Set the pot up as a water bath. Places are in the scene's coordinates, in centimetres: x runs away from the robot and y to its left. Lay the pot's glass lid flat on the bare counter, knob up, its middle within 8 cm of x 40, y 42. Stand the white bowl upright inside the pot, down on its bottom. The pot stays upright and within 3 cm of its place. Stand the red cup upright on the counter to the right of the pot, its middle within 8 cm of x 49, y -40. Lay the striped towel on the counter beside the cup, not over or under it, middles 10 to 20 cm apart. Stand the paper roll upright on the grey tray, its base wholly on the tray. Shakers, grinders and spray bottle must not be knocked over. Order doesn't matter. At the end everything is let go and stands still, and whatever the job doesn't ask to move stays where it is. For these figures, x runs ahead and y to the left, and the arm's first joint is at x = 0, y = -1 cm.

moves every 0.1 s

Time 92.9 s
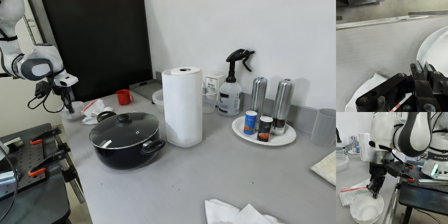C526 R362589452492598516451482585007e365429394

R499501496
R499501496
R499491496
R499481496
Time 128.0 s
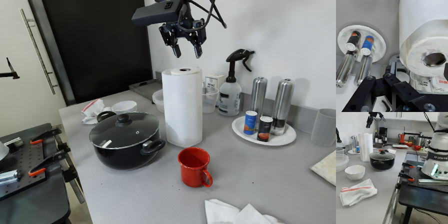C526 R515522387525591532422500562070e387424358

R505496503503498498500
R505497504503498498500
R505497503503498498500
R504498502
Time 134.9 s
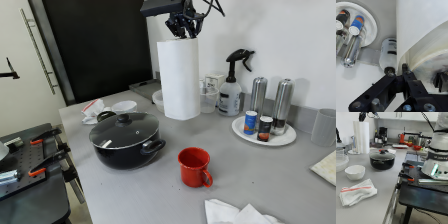C526 R519515405526590535420500560029e389426362

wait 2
R497493513
R493487526
R490481538
R492483533
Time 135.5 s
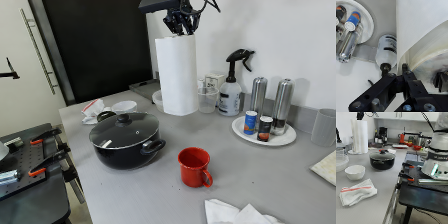C526 R517512412526590535420500560029e387425363

R492485535
R492488536
R492489541
R495492534
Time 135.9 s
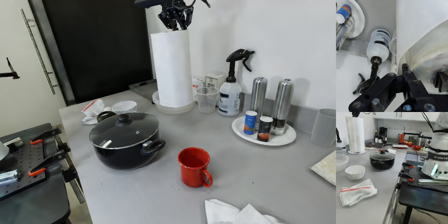C526 R512508422526590535420500560029e385424364

R496493537
R497493539
R497493544
R500495537
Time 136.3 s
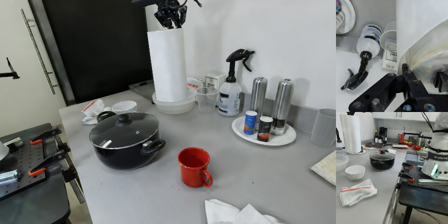C526 R508506433525590535420499559029e384424366

R500497539
R501499541
R500500547500500499490
R504502539
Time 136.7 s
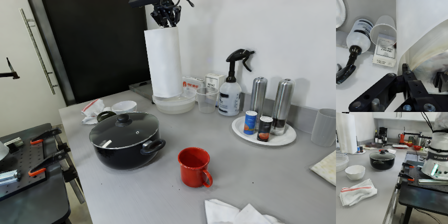C526 R504505443525590535419499559028e383424369

R504503542
R505504544
R503503550
R505503542
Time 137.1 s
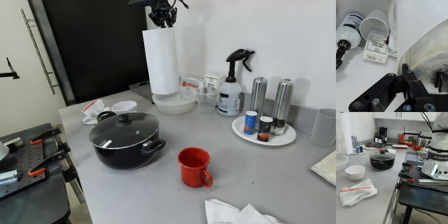C526 R501505454525590535419499559028e383425372

R505503544
R505504545
R503503550
R505504542
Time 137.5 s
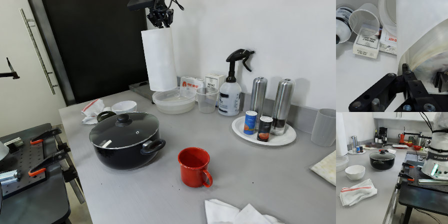C526 R498505465525590535419500559028e384427376

R504504545
R503504547
R502504552
R503504543
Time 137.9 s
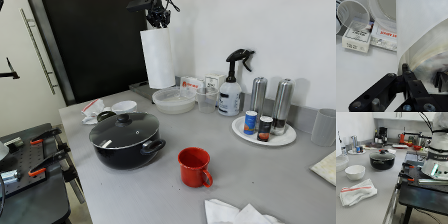C526 R495505476526590535419500559028e385430381

R502505544
R502505546
R500505551500500501490
R501505542
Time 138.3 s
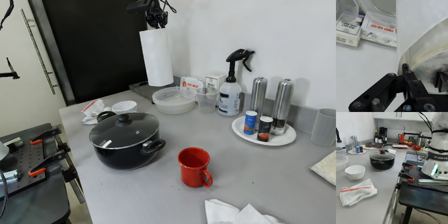C526 R492505487526590536419500559028e386433386

R500506544
R500506546
R498506551
R500506543
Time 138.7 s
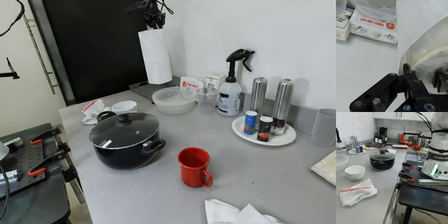C526 R489504498525590536419500558026e387438391

R500507545500500500474
R500507547500500500474
R499507552500500500474
R501507543
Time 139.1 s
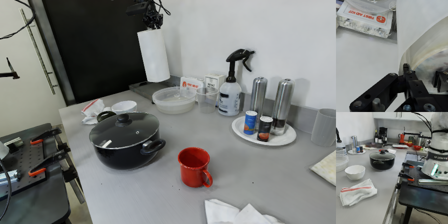C526 R486504509525590536418500558026e388444397

R501516542
R501526541
R500533543
R502528535
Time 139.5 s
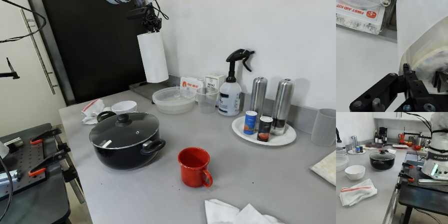C526 R483509519525590536418500558026e390451403

R502532534
R502536532
R501541532
R501535527
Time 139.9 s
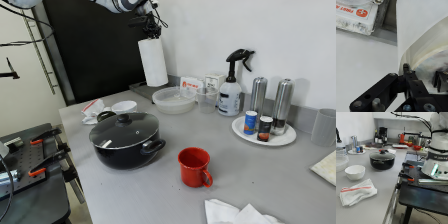C526 R482518526525590535418501558026e391460408

R502537521
R504536515
R506534511
R506531510
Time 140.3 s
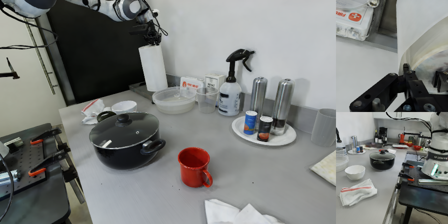C526 R481527529525591534418501557026e392466411

R506527510
R505524509
R505519509
R504517508
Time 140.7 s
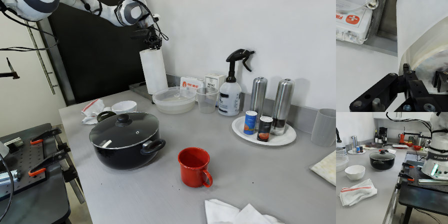C526 R481532530525591534418501558026e392469412

R504516508
R504516507
R504517507
R504518506
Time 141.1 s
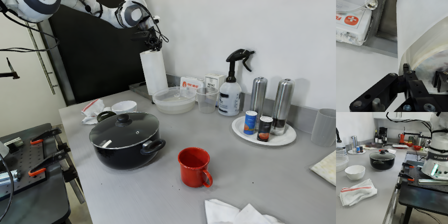C526 R481535530525590534418501557026e392470412

R504516506502501501534
R504513506502501501534
R504510506502501501534
R504508506502500500526
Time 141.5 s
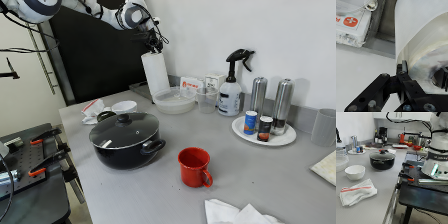C526 R481536530525590534418501558047e393471412

R504509506502500500517
R503511505502500501508
R504511504
R504508503
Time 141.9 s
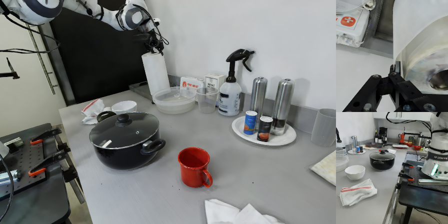C526 R481538531525590535418500558060e393472413

R504504502
R502501502
R500498501
R499498500
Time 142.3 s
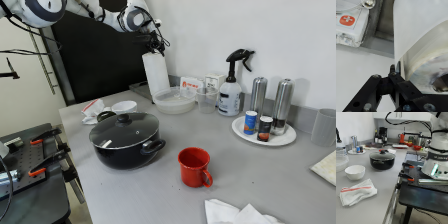C526 R483539532525590536418500558060e394475413

R498498500
R498499499
R498500498
R498500498
R498500498
R498501498
R498500498
R498500498
R498501498
R498501498
R498500498
R498500498
R499500498
R499500498
R499499499
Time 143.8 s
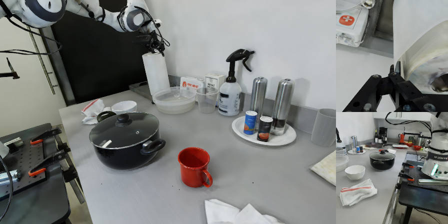C526 R482539532525590536418499558060e394474413

R499499499
hold
hold
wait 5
R500477500
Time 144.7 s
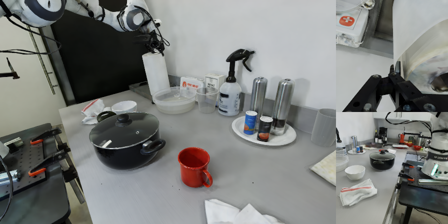C526 R482538531525590536418499558060e394473413

R500454500
R489450493498500499500
R478454487496499499500
R474471484495500499500
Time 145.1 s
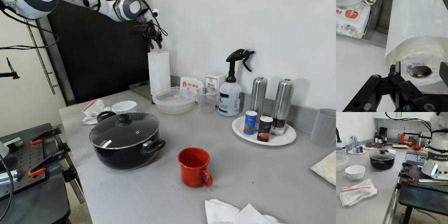C526 R479525531525590535417501556060e391466411

R467489478493500499508
R463501473492500499508
R460506470492500499507
R470505476495501498500
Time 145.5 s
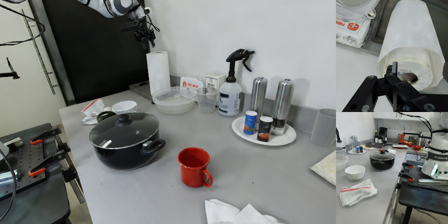C526 R468524525524593528416506554068e385453408

R470504476496501498500
R469504475497501498500
R464505474497501498500
R472503480
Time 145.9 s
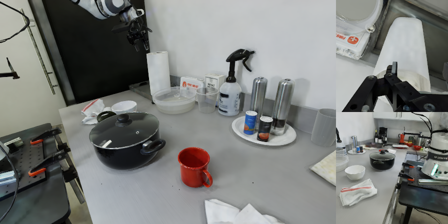C526 R458526518524594522415509552068e379444404

R471506480
R471509480500502497500
R468513478500501497500
R475509484
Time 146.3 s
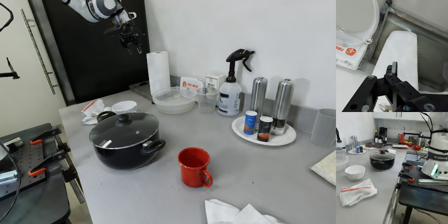C526 R448530512524595520415511551068e373437400

R473509484499500497507
R472509483497500496507
R469512482496499495505
R476508489498500496500
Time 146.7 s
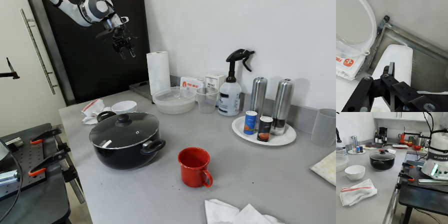C526 R439534505526596514414516549075e369433397

R475508489498499496500
R475509488498499496500
R471511485498499496500
R478507491500500496500
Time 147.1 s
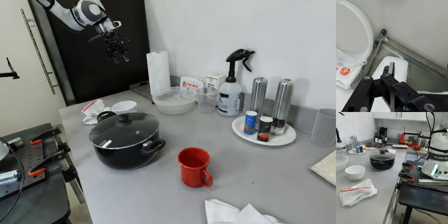C526 R430539499528596509413521545075e365430395

R476508490500500496500
R475508489499499496500
R470511487499499496500
R478507493500499497500
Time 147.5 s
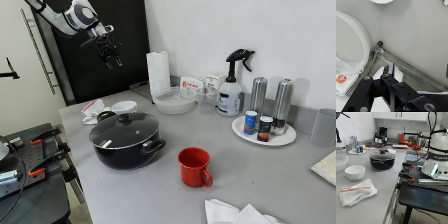C526 R421544494530595505413525542075e362428392

R476507493500499497506
R475508491500499497506
R471510489499499496505
R478507494500500497500
